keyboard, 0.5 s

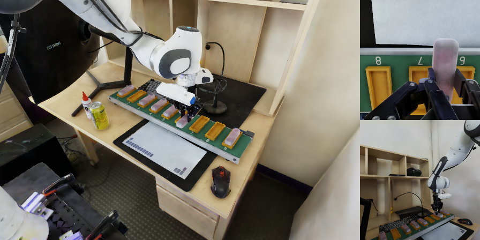R 20 518 638, -1 100 1, -80 -2 59, 30. Camera 632, -1 64 77, 100 1 0

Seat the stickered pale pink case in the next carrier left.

> d33 f12 w21 x29
